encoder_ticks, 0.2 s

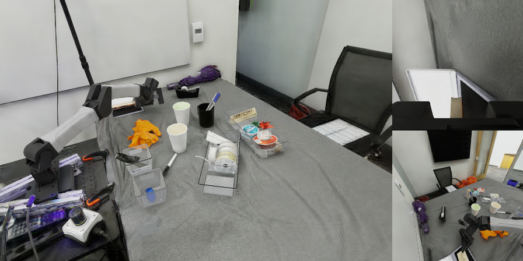R joints 35 171 152 -30 -48 56, 417 480 52, -7 86 -51, -8 -52 -85, 20. Camera 260 -734 623, 34 75 -56, 90 -44 -6
2450,3995,3772,1708,1504,2688,20

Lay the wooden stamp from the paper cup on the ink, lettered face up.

2448,4015,3786,1703,1502,2688,5
